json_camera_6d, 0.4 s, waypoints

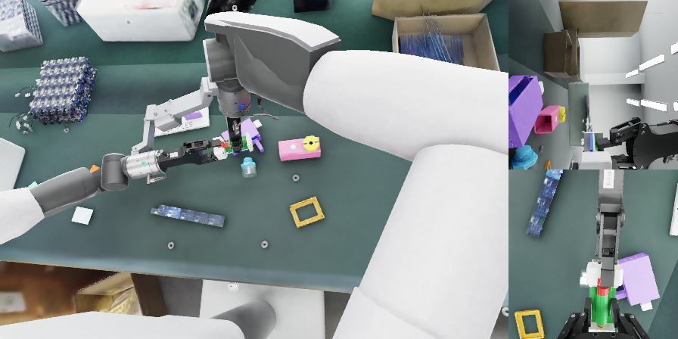R -43 -62 671, -1 39 92, -15 -91 38, 23. L -86 -49 694, 97 -20 -12, -18 -33 -93, 40. Camera 737, -18 -33 -92
{"right": {"position": [-0.043, -0.062, 0.671], "rotation": [-0.989, 0.129, -0.071, -0.146, -0.912, 0.384], "gripper": 0.023}, "left": {"position": [-0.086, -0.049, 0.694], "rotation": [-0.145, -0.923, 0.357, -0.184, -0.329, -0.926], "gripper": 0.040}}

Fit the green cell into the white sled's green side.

{"right": {"position": [-0.043, -0.064, 0.665], "rotation": [-0.989, 0.128, -0.073, -0.146, -0.910, 0.387], "gripper": 0.043}, "left": {"position": [-0.086, -0.050, 0.694], "rotation": [-0.145, -0.924, 0.355, -0.186, -0.327, -0.926], "gripper": 0.028}}
